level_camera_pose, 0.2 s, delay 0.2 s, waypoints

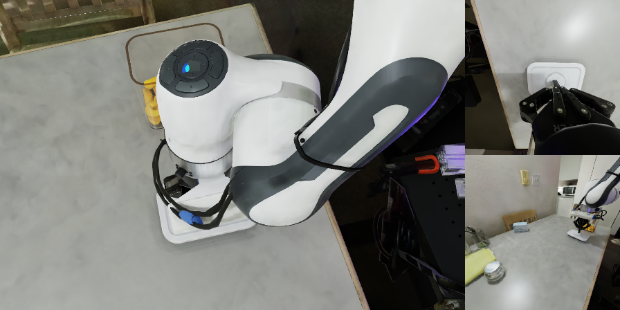R -36 756 300, 1 100 0, -97 1 -23, 0. Camera 819, 0 90 44, 100 0 0
R491689325501600500403501477000

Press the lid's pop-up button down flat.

R491693325501600500403500477000
